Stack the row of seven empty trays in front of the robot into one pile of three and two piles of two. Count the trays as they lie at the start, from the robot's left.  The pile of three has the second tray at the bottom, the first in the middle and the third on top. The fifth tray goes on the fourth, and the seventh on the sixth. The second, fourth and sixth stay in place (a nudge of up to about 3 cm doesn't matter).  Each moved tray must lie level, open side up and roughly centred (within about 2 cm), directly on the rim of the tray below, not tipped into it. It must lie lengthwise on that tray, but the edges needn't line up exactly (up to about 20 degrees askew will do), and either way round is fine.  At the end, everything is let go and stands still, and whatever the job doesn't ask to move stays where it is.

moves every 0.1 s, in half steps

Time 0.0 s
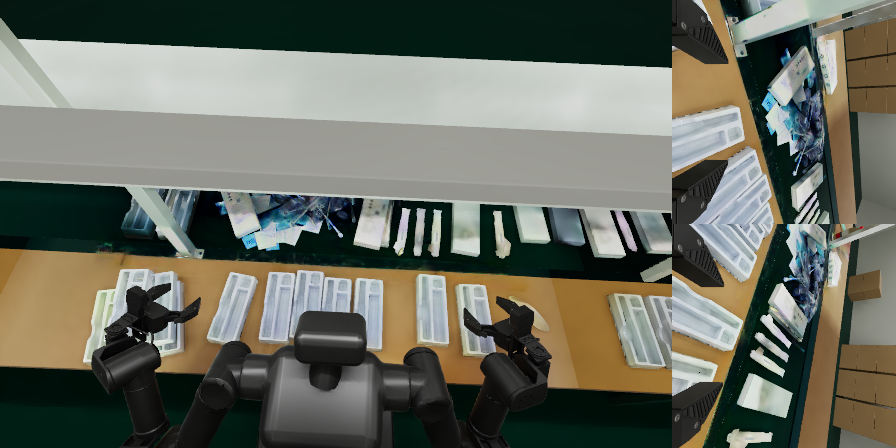C561 R610773333474558578595502530108e586786237 L387778346538559572590495457108e393779238

L500502502e500498498
L503510506498500502500e499494494
L507524509496498504500e497490490
L514534513495498507500e496484484
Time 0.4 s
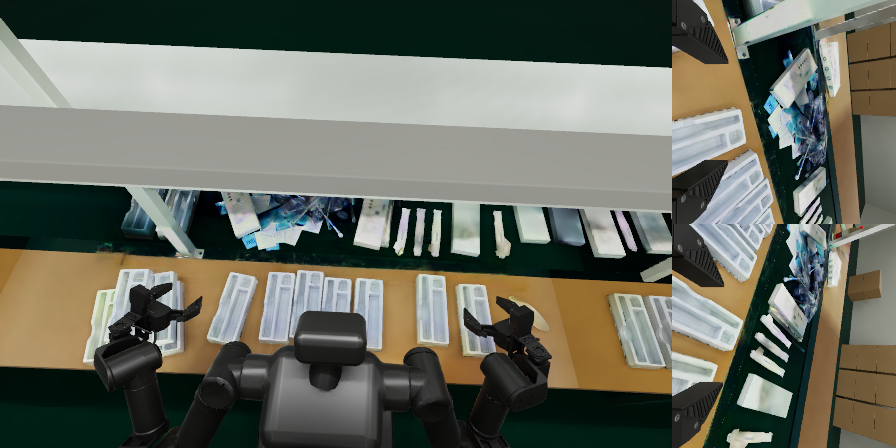C561 R610773333474558578595502530108e586786237 L388781348535560572591496458108e393778236

L522544514493500507500e496478480
L526552513493500509500e493474477
L529558511493498509500e495470472
L533564506491496507500e495466472
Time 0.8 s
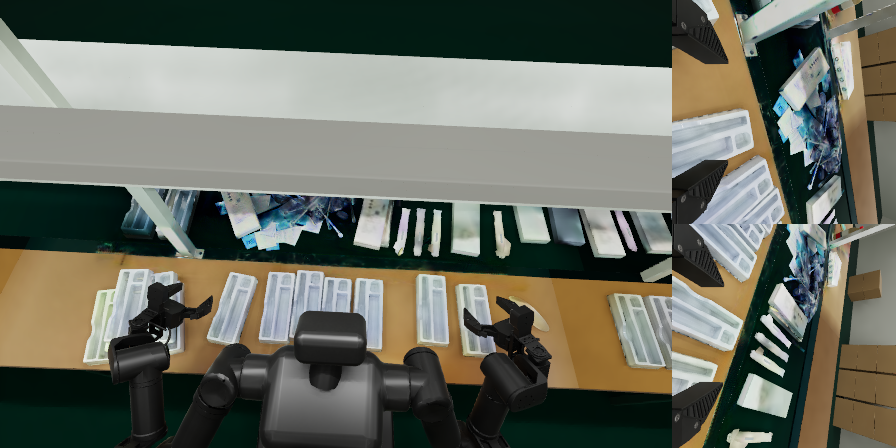C561 R610773333474558578595502530108e586786237 L392792351529565570592500461108e392772232

L534566502491496505500e493464473
L538566498491494505500e493462475
L539568490490492503500e493460475
L540564481490492503500e493460475
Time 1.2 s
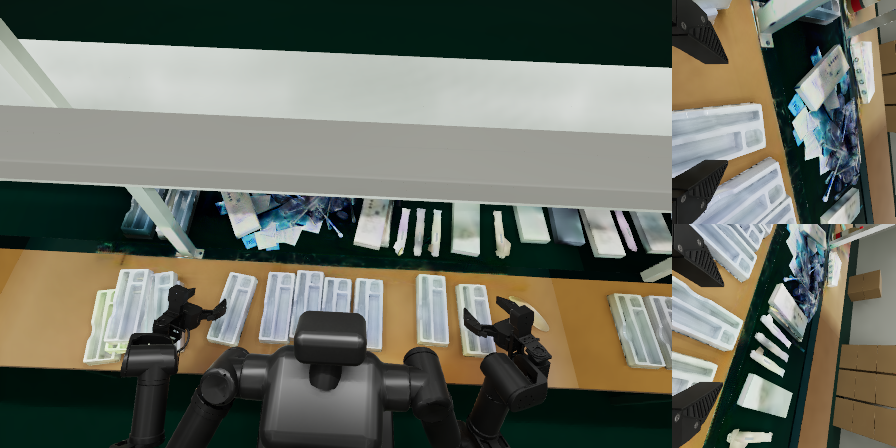C561 R610773333474558578595502530108e586786237 L398805351522570568594502467108e391765226

L535562476488492501500e494460479
L535556474488490501500e492462483
L529550473490490501500e494466485
L527542471490492501500e496470486
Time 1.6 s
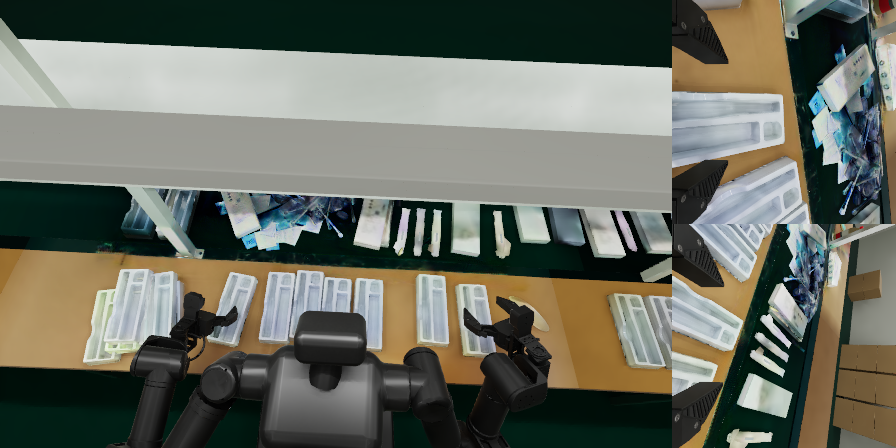C561 R610773333474558578595502530108e586786237 L403815346516575564597501475108e390758223

L521534471490492501500e497476490
L518524478494494499500e497480492
L511514487e499488494
L505508493e500496498
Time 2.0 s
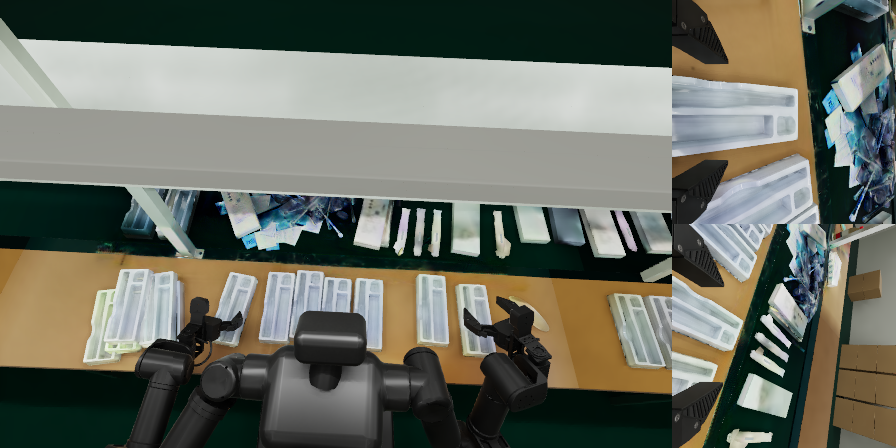C561 R610773333474558578595502530108e586786237 L406819343514577562598500479108e389754221

hold
hold
hold
hold
L500504502484500504460
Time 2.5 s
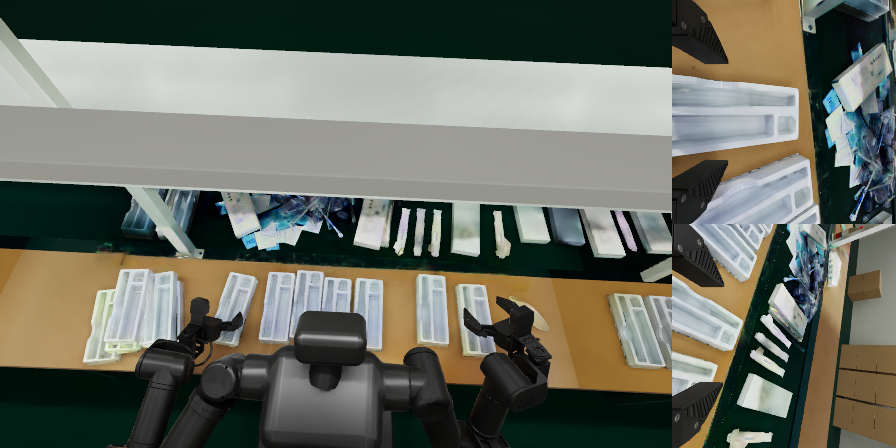C561 R610773333474558578595502530108e586786237 L407821342514579559598499479106e388755224

L500508504471500507460
L494496521471502511460
L492498521471500511460
L492500521471502509460e410440625
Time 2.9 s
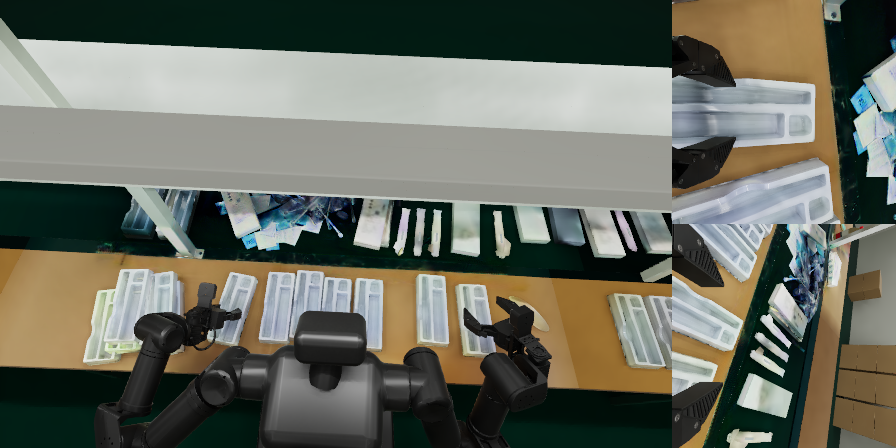C561 R610773333474558578595502530108e586786237 L407822343509591540598500479057e374760246

L493506513469502508463e415400616
L492516499465500510476
L492514499465500510489
L494522501479500506500
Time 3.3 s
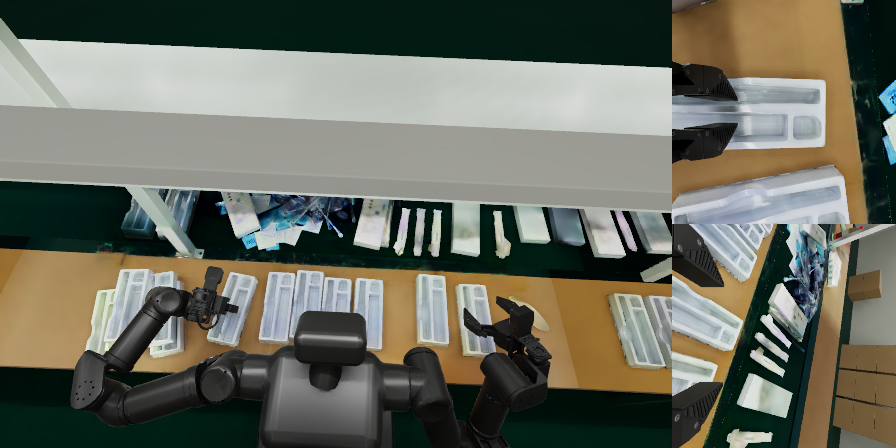C561 R610773333474558578595502530108e586786237 L407824344504598518598500479027e362744267

L494528503494500503500
L502526496
L502518498
L502518500
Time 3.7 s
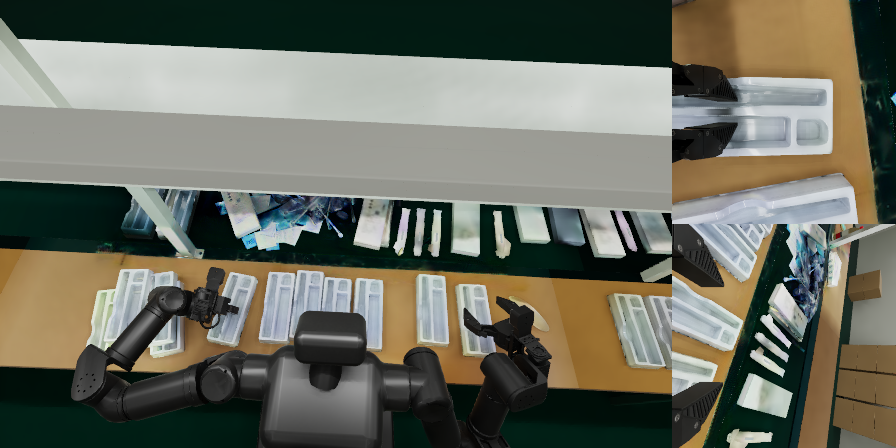C561 R610773333474558578595502530108e586786237 L406829344503599517598500479027e361744269

L502510500500500500473
L502502500500500500473
L500498502500500500481
hold
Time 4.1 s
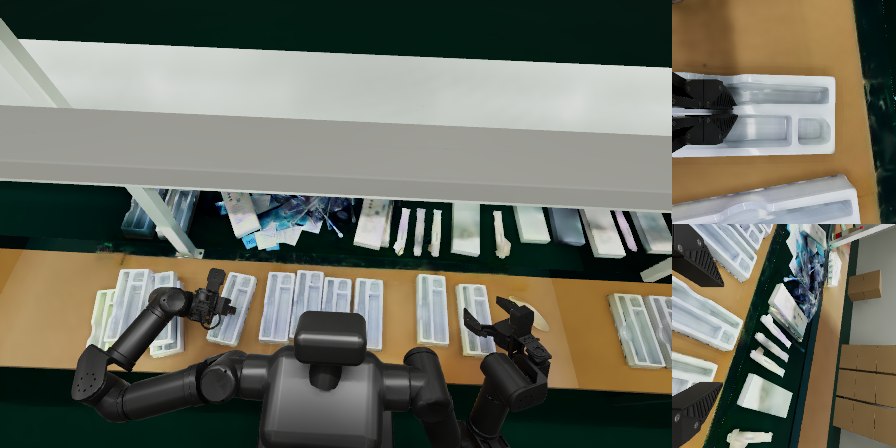C561 R610773333474558578595502530108e586786237 L406830343503599516598500479005e361744269

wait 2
L500486502
L500472502
L498446504
L498426502
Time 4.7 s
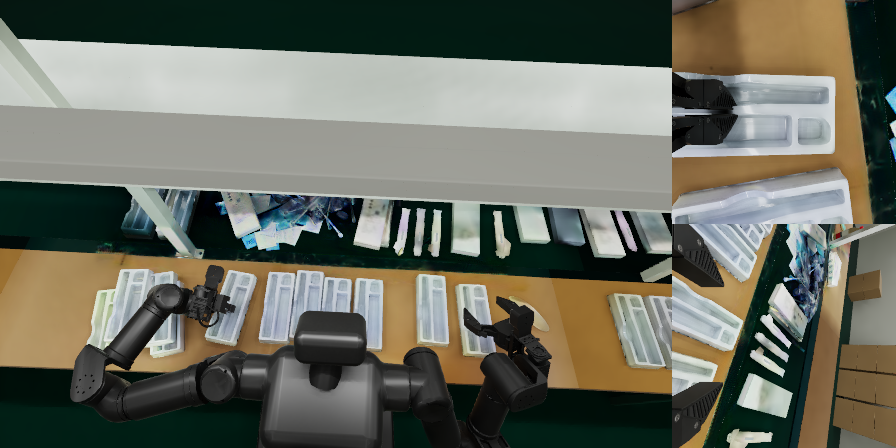C561 R610773333474558578595502530108e586786237 L407822343504599516598500479005e361743270

L496452504
L496486504
hold
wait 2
L502500502e498498504
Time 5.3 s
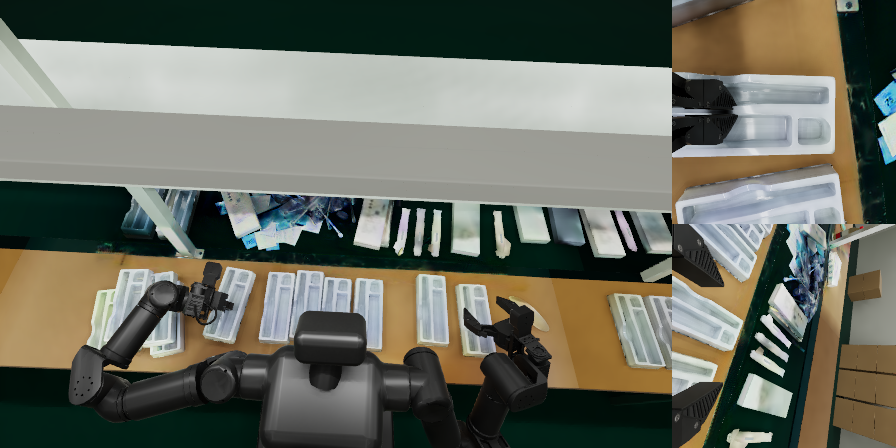C561 R610773333474558578595502530108e586786237 L407818344503599517598500479005e361742270

L511496511502500502496e497492512
L527494521504498504496e497484523
L541492526506498503496e496478533
L555494526506498501496e497476541
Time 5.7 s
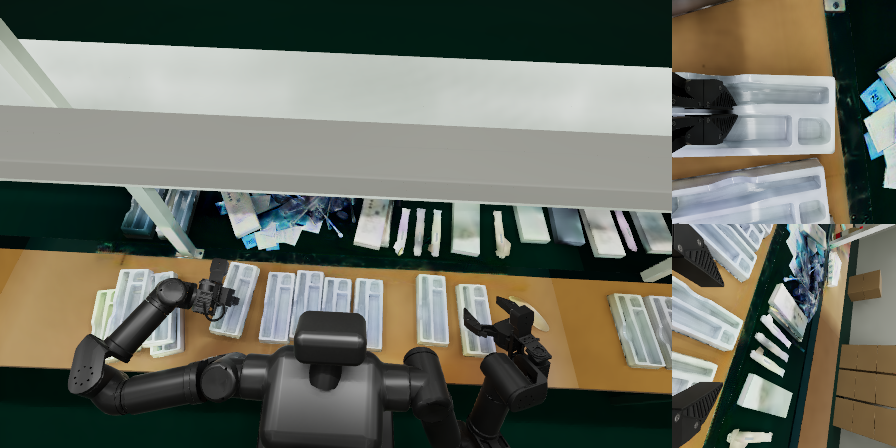C561 R610773333474558578595502530108e586786237 L412816349501598520598503482005e361739275

L567496521504496502496e498478551
L576498513504496502496e501480558
L585500504502496500496e505484562
L588504492498496498496e507490564
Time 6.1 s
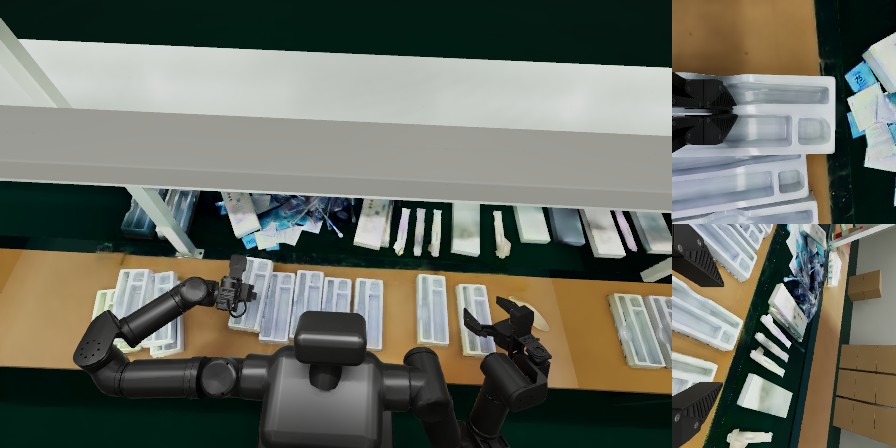C561 R610773333474558578595502530108e586786237 L428816352499597523599504486005e361735287

L584506480496496496496e511496561
L577508473496494496496e512502553
L569508468494494497496e514506549
L558506465493496495496e513508541
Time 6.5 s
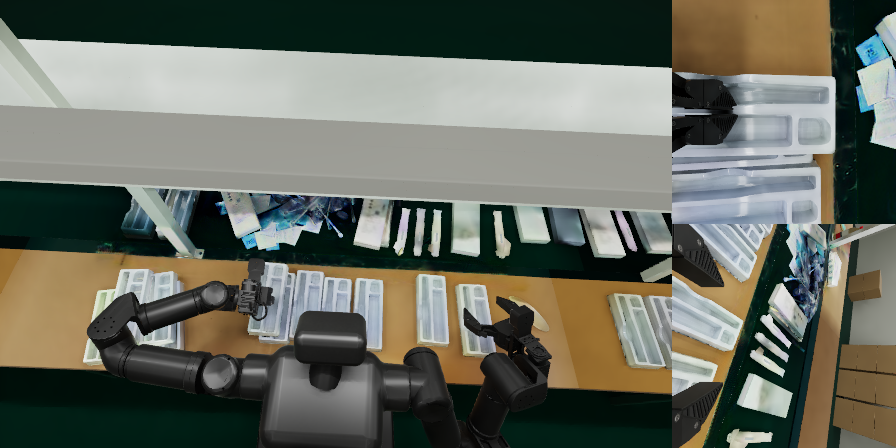C561 R610773333474558578595502530108e586786237 L442817348500598520600501491005e363735298

L543504473494498497496e509508529
L524504481e506506519
L511502493e503502508
L504500498
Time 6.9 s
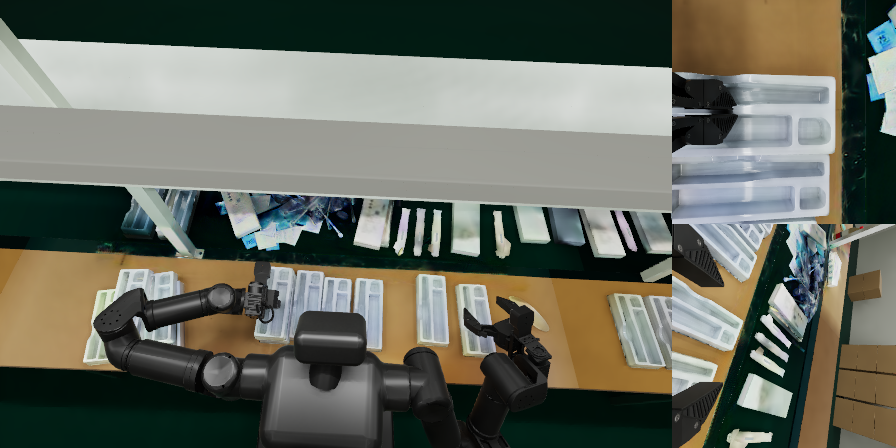C561 R610773333474558578595502530108e586786237 L447818345501599517600500492005e365736302

hold
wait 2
L500508500500498500496
L500518500
L502518496
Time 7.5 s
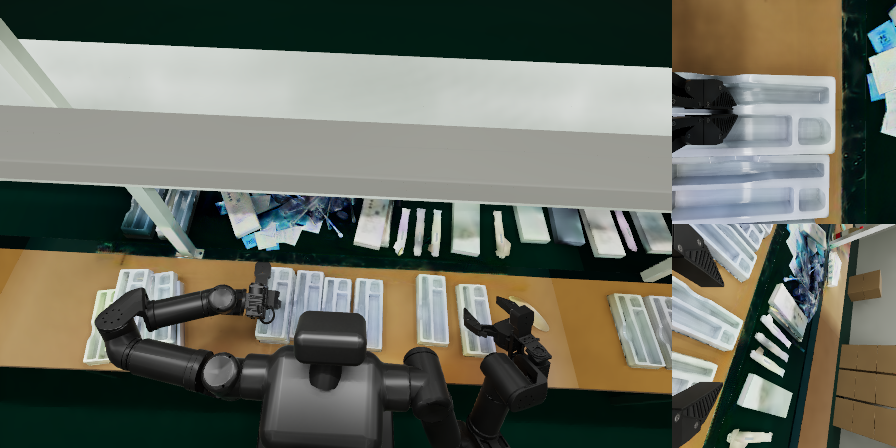C561 R610773333474558578595502530108e586786237 L447819345501598518600500492005e365736302

L500514496
L500508498500500498522
L500504498500498498522
L498502498500498500518
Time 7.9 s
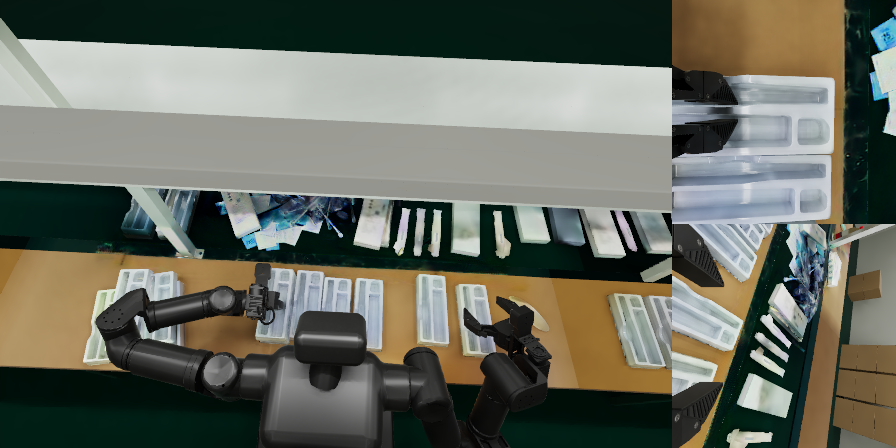C561 R610773333474558578595502530108e586786237 L447820345502598518600500493021e365736302

L498500498500500500508
L498482498
L498462498
L500424504
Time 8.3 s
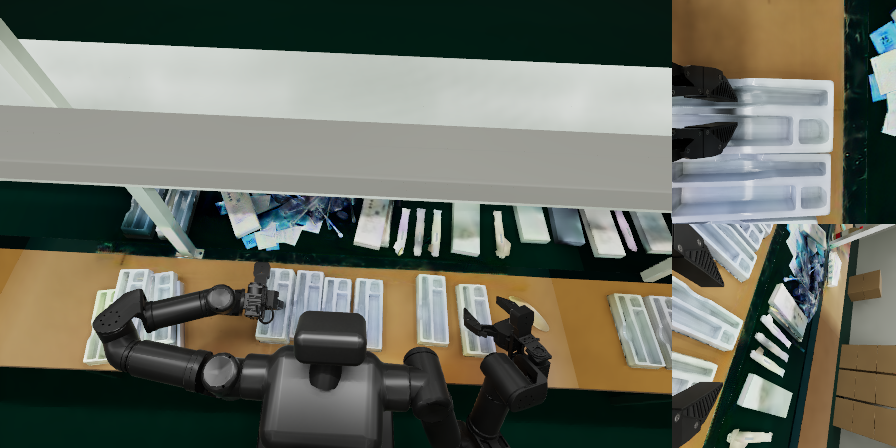C561 R610773333474558578595502530108e586786237 L447815343501599516600500493026e364735301

L501396506
L501428512
L499474512
hold
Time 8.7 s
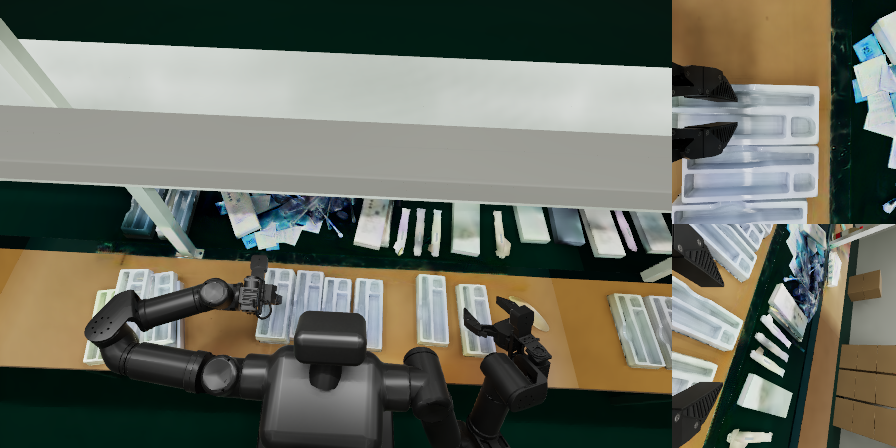C561 R610773333474558578595502530108e586786237 L447804344502598518600500493026e364733300

hold
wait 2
L508502501e504500514
L531512507496500498500e515500545
L561526509492502497500e533498581
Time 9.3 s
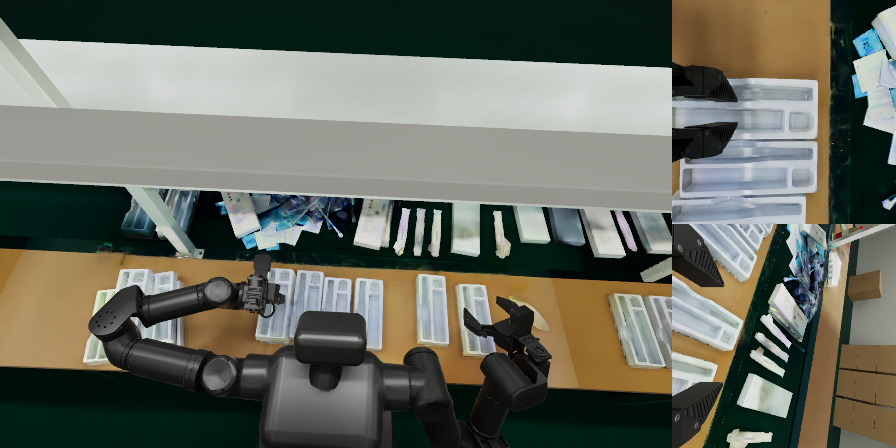C561 R610773333474558578595502530108e586786237 L451806345503599516600499493026e366733305

L580540509490502497500e552498605
L587548504490502501500e569498613
L587550502490502503500e581498612
L576550497493502505500e581498595
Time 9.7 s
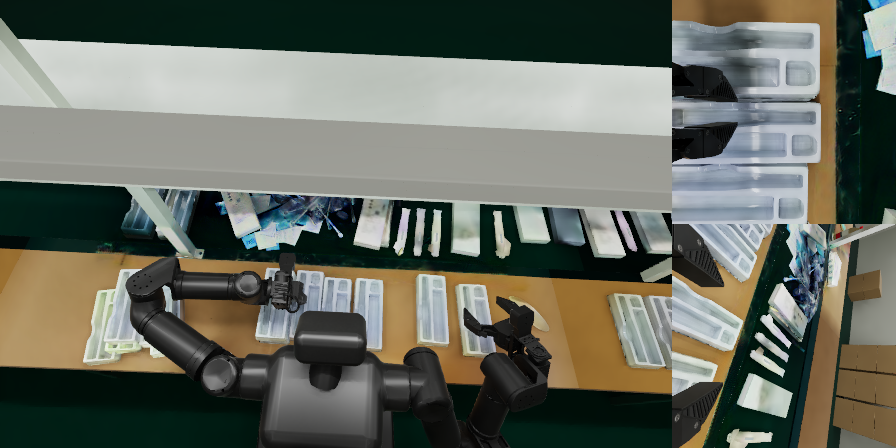C561 R610773333474558578595502530108e586786237 L469814347503599510600498491026e379732326

L556544498496500504500e570498570
L534530496e547500541
L512512501e520500518
L502504502
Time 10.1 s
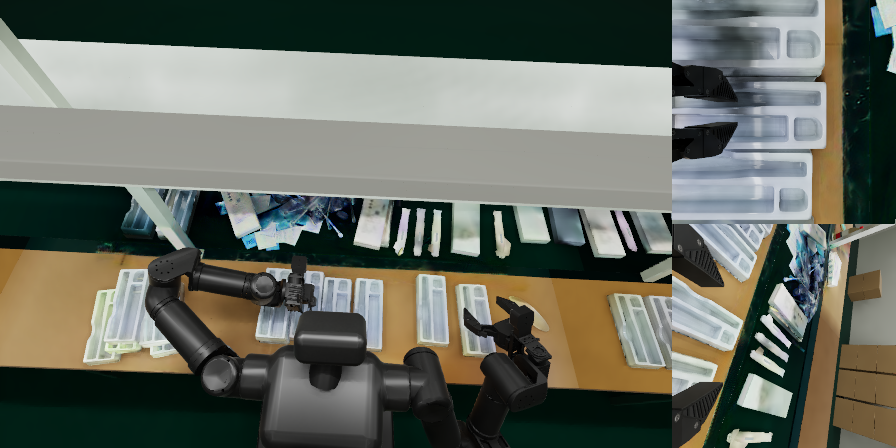C561 R610773333474558578595502530108e586786237 L475819346501600509600500491026e388732334

hold
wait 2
L502514502
L502526502498500502500
L502532498
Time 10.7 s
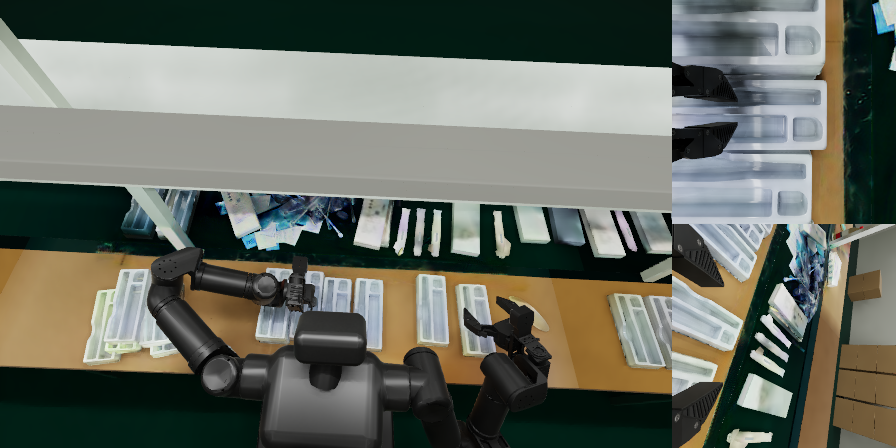C561 R610773333474558578595502530108e586786237 L475822347501600509600500491026e389733335

L502526498
L500526496e511496509
L500530498e511494509
L496524500
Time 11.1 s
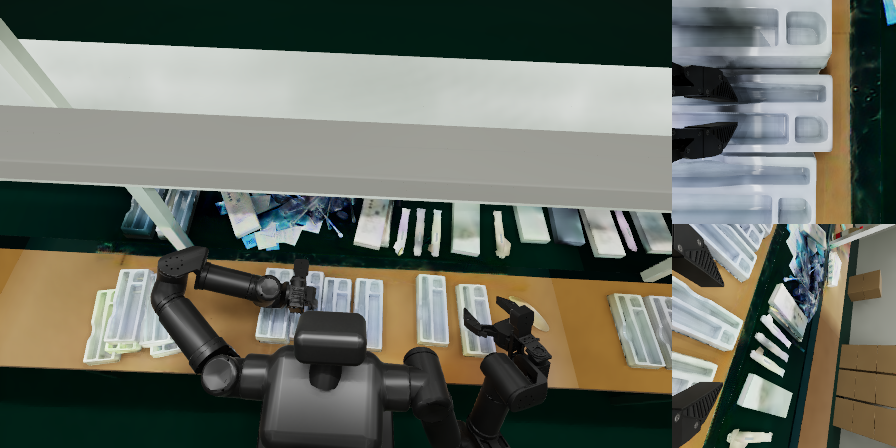C561 R610773333474558578595502530108e586786237 L475827346501600508600500491026e391733337

L496520500
L500520498
L500514498500500500474
L500508498500500500474
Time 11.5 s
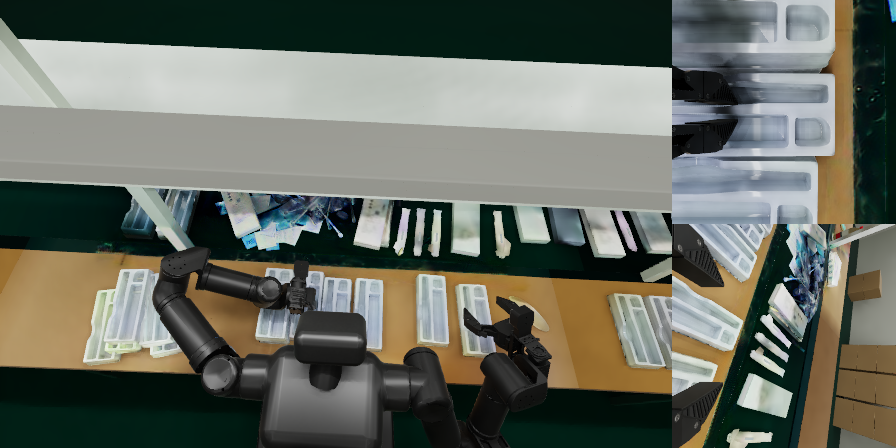C561 R610773333474558578595502530108e586786237 L475830346500600509600500491012e391734337

L500502498500500500482
hold
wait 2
L500488498
L502474498
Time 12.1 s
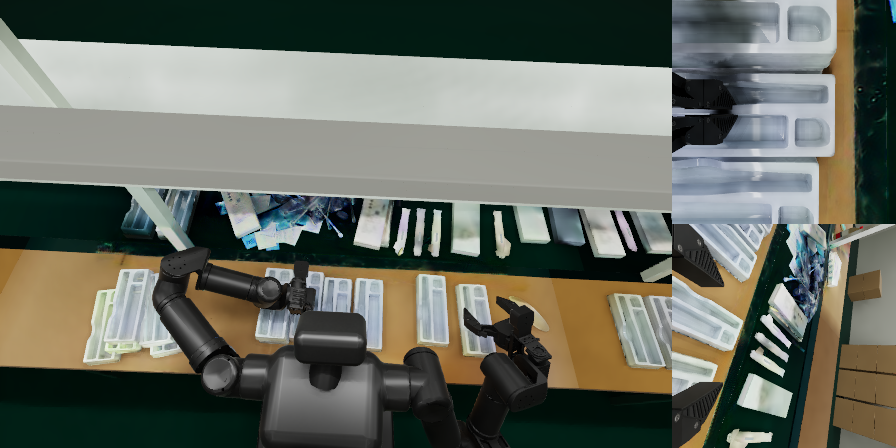C561 R610773333474558578595502530108e586786237 L475829346500600508600501491005e391733337

L504444502
L504420504e493450495
L507410507e491444493
L505410509
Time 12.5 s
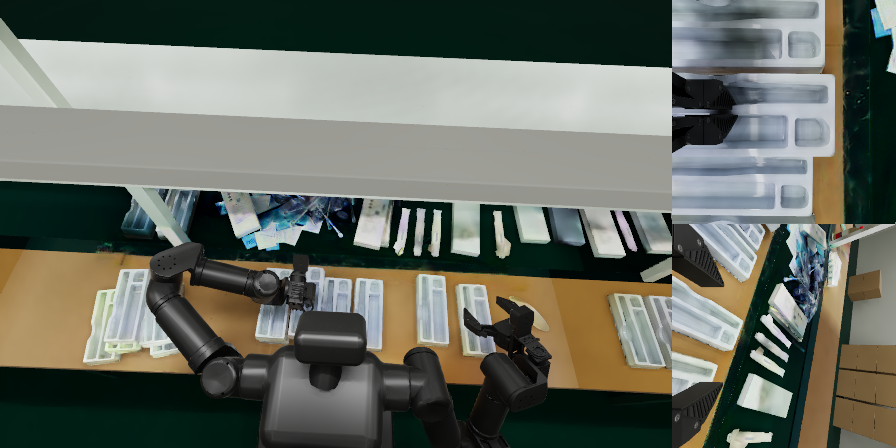C561 R610773333474558578595502530108e586786237 L476815345500600507600501492005e390726336

L503444508
L503478508
hold
hold
L492496501e491500493
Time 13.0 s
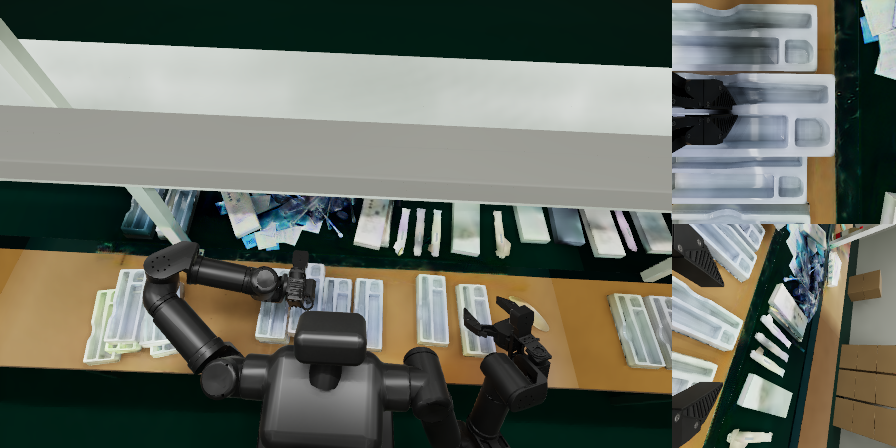C561 R610773333474558578595502530108e586786237 L476810346500600508600500491005e388723334

L471496507e471502475
L443496511e446506452
L419496511e430512430
L408498504e426516414
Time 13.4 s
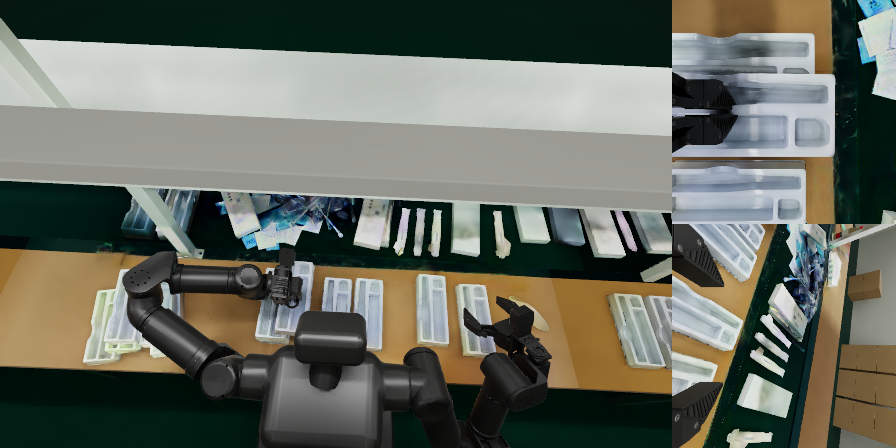C561 R610773333474558578595502530108e586786237 L463809348501600509600500491005e378725324

L409500496e431520407
L418500489e443522410
L436502487e459518426
L463502490e476512452
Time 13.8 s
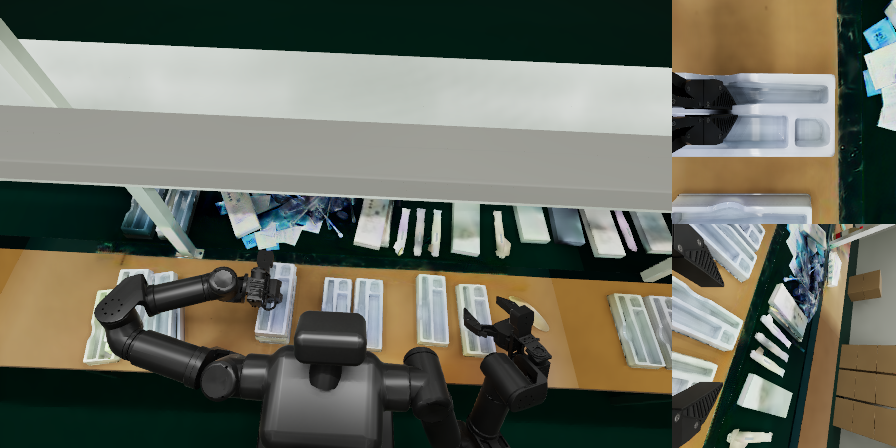C561 R610773333474558578595502530108e586786237 L448809346500600509600500491005e367729308

L485500496e492506479
hold
hold
hold
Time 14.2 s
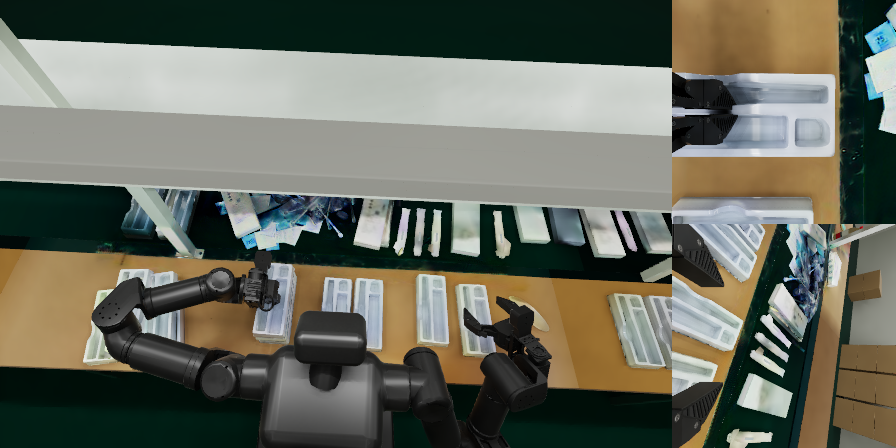C561 R610773333474558578595502530108e586786237 L447809346500600509600500491005e366729306

hold
L498510500500498500496
L498518500500496498496
L500518498
L500514498
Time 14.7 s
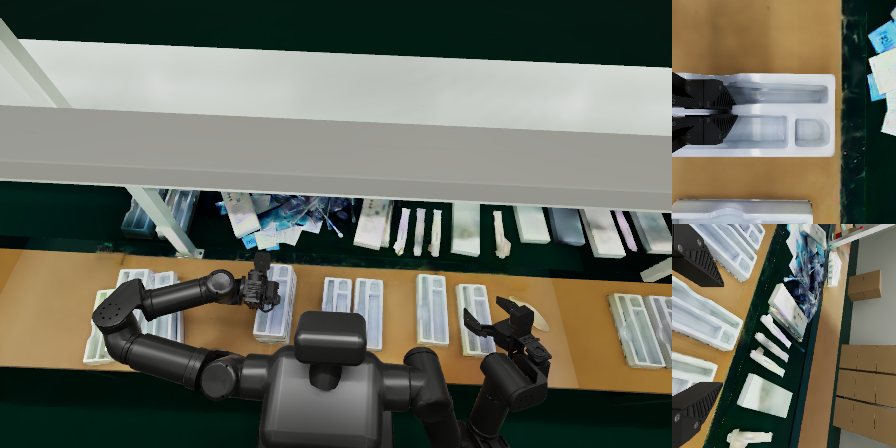C561 R610773333474558578595502530108e586786237 L447812346501600509600500493005e366730306

L500508500500500500522
L500504500500500500522
L500502500500500500519
L502500500500500500508
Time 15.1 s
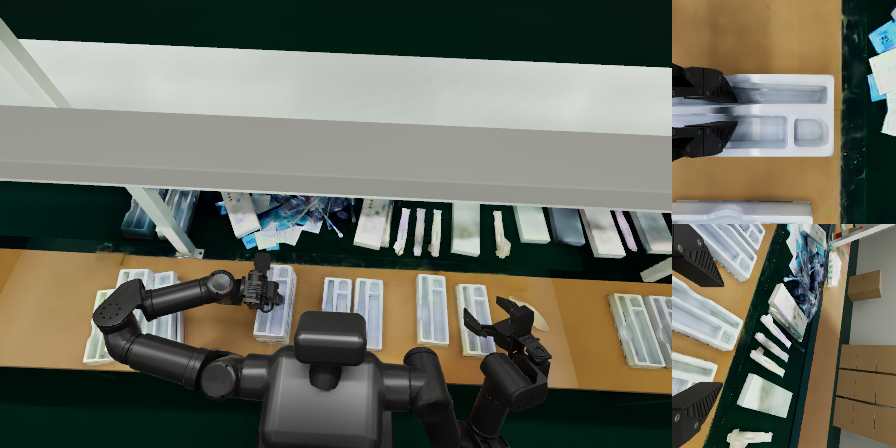C561 R610773333474558578595502530108e586786237 L447812346501600509600500493025e366730306

L502482500
L500462500
L500450504
L501448506
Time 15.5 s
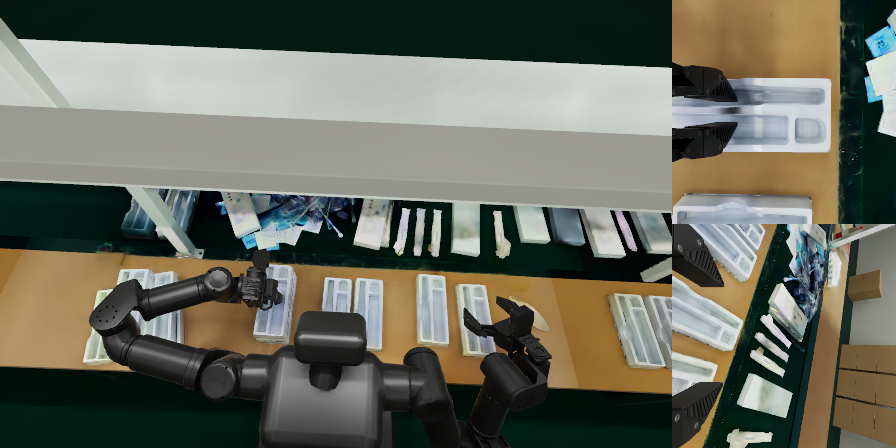C561 R610773333474558578595502530108e586786237 L447805345501600508600500493026e365729304

L486442502510500499540
L470436499518500500540
L465436494520500498540
L467434494522500498540
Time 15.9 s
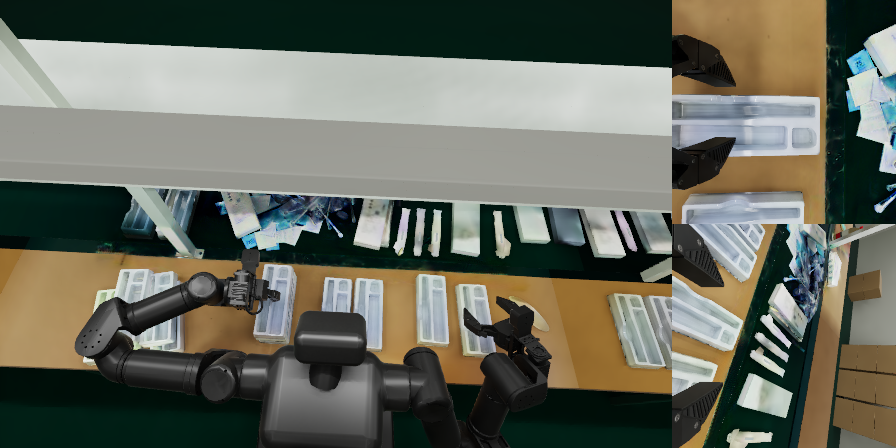C561 R610773333474558578595502530108e586786237 L441793344501598518600500493069e362731292

L465434494522500498540
L465434494522500498533
L478460501514500498520
L494486503506500499508
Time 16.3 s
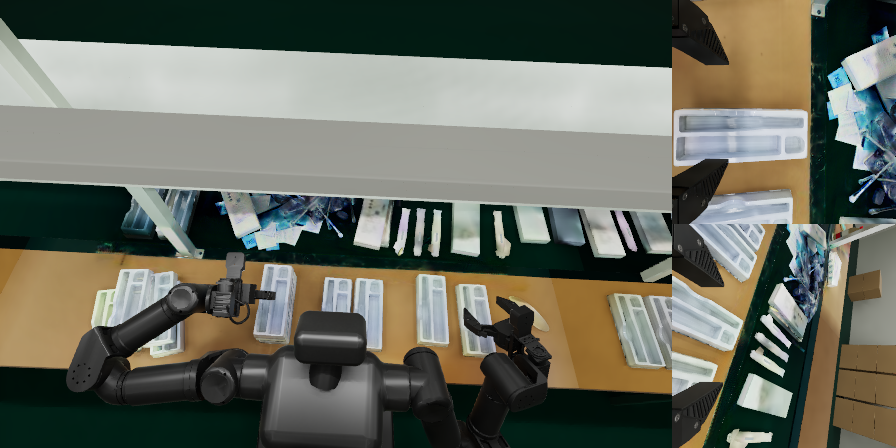C561 R610773333474558578595502530108e586786237 L435784343503596529600499493107e360736280

hold
hold
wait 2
R500502500e502498498
R504510502498500496500e503494492
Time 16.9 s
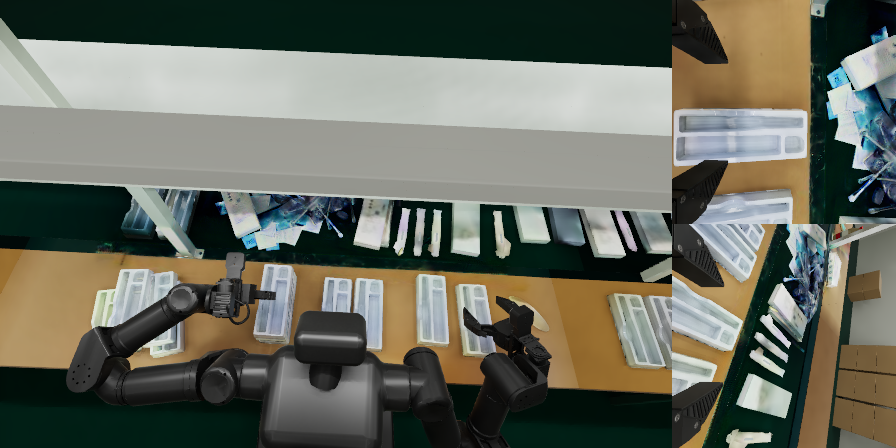C561 R610773334475558578595501530108e586785236 L436784343503596529600499493108e360736280

R508520503493498495500e508486483
R509530505491496493500e511478475
R511538507489496491500e514470466
R511546507487494489500e518462460
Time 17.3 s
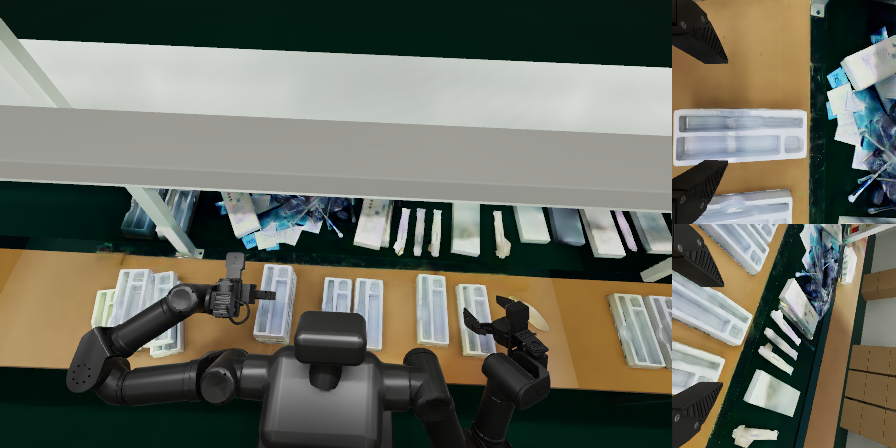C561 R612779335477563574595497532108e588781231 L435784343503596529600499493108e360736280

R509552507487494489500e519454456
R507556507489494491500e519450454
R505558507489494493500e519444454
R503560506489498495500e523436457
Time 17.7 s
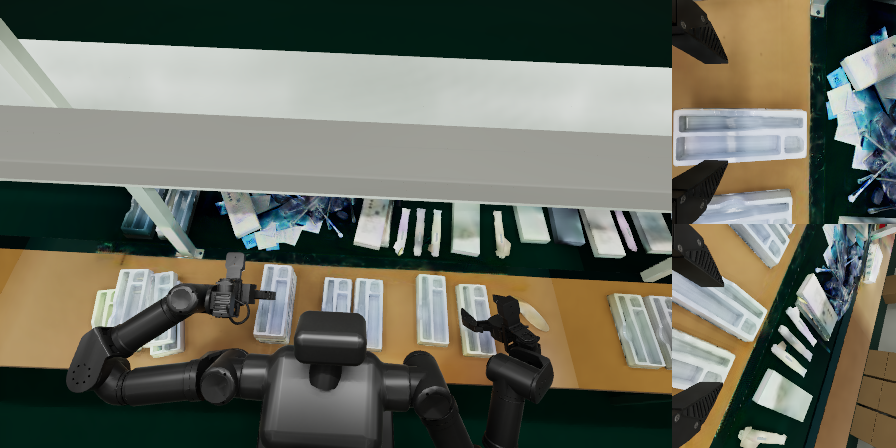C561 R614789338479569569593493535108e592771223 L435784343503596529600499493108e360736280

R501560506492500497500e524432459
R500560502494502499500e522428463
R504560498494506503500e522426467
R505560493493512505500e523426475
